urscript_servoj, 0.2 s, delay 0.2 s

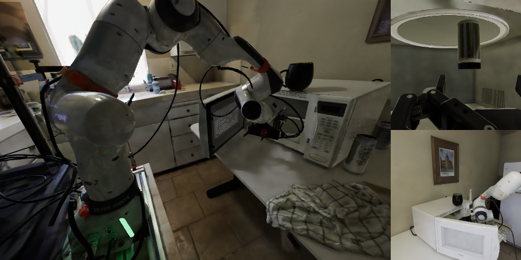R joints 32 40 -27 -105 149 143 -145, 771 138 157, 84 38 -39, -41 91 0, 83. Camera 95 -384 468, 35 84 -41, 90 -42 -9
servoj([0.5613, 0.6898, -0.4700, -1.8277, 2.5991, 2.4920, -2.5266])
rq_move(0)

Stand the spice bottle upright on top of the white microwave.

servoj([0.5062, 0.9757, -0.4357, -1.4737, 2.6720, 2.5170, -2.4914])
